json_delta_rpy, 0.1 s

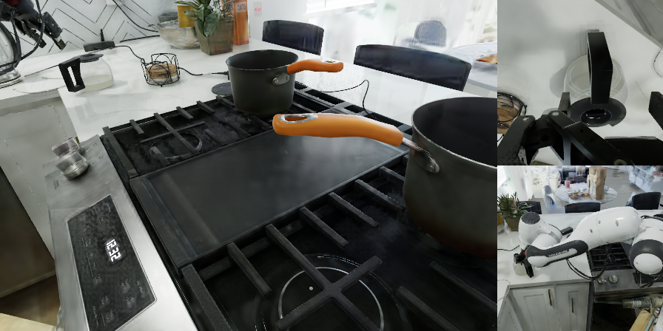R 720 180 156, 41 -5 -91, 14 99 1, 75. Camera -58 -641 333, 80 25 -54, 26 -96 -5

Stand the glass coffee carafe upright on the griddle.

{"arm": {"position": {"x": 0.3, "y": 0.3, "z": -0.1}, "rotation": {"roll": 0.1, "pitch": 0.0, "yaw": 0.0}, "grip": 0.88}}
